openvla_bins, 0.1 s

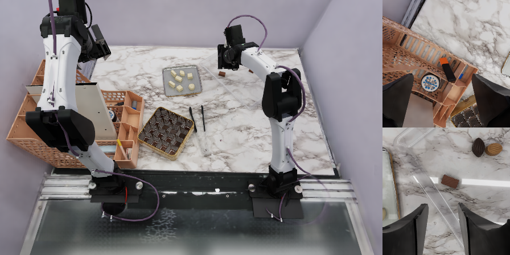R 156 -291 1003, -13 -23 96, 99 -5 12, 41. L -354 -238 750, -33 -12 94, 87 -44 25, 86. Camera 839, 0 -48 -88

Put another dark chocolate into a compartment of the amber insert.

137 118 136 132 126 121 122 128 128 128 128 128 128 253
